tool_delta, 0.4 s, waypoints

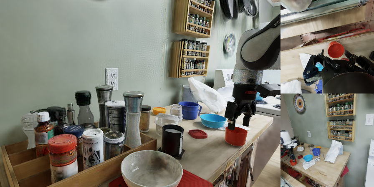R 375 233 598, -2 100 1, -88 -1 -48, 88. Camera 292, 1 19 98, 100 -3 0

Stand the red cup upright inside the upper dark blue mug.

R502508511499502499500
